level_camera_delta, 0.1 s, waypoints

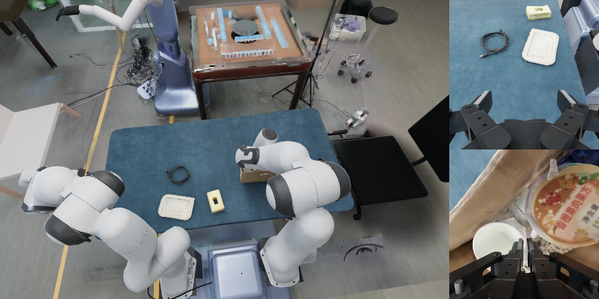R 127 1131 558, -14 99 3, 75 13 -65, 6. L -596 1037 387, 70 71 9, 13 0 -99, 85. Camera 1233, -2 86 50, 100 3 0

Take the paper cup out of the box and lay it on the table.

R506463492499501503499 L499499500500500501501
